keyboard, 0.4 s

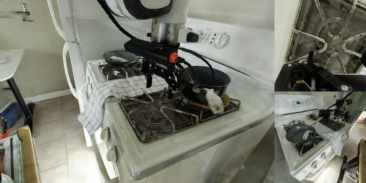R 83 258 407, 0 100 0, -70 0 71, 87. Camera 348, 2 53 85, 100 -4 0

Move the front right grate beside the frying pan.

> a1 f25
